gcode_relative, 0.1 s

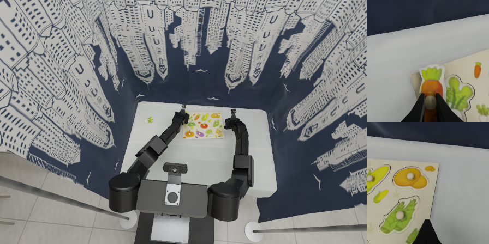R 599 -298 70, 66 34 -67, 30 -94 -18, 0. L 637 2 38, 70 -17 -69, -22 -97 2, 11. Camera -126 -38 1294, 49 3 -87, 8 -100 1

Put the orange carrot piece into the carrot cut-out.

T2 G91 G1 X1.6 Y-13.2 Z0.2 A0.2 B0.1 C-2.6 S4.0
